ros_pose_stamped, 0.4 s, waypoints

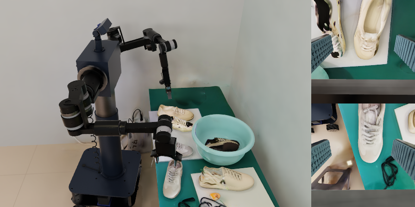R 441 -514 199, 3 25 -97, 99 -11 0, 82. L 419 113 203, 17 2 -99, -10 100 0, 84. Camera 491 -1561 1277, -8 82 -56, 99 10 0
right_pose: {position: {x: 0.4412, y: -0.5138, z: 0.1988}, orientation: {x: -0.738, y: -0.663, z: -0.094, w: 0.085}}
right_gripper: {position: 0.0819}
left_pose: {position: {x: 0.4186, y: 0.1134, z: 0.2026}, orientation: {x: -0.048, y: 0.995, z: 0.004, w: 0.086}}
left_gripper: {position: 0.0837}

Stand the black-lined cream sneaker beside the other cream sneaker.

finished: true
